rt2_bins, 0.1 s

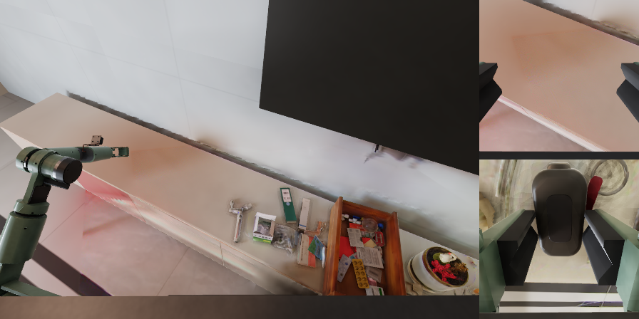R 141 -810 39, -13 -6 -99, -32 -94 10, 32. L 670 439 391, 72 -2 -69, 0 -100 2, 75. Base. Camera 103 0 1000, 66 -1 -75, 0 -100 1

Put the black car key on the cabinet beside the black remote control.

0 128 128 127 128 128 128 183 128 128 128 128 128 128 0 128 128 128
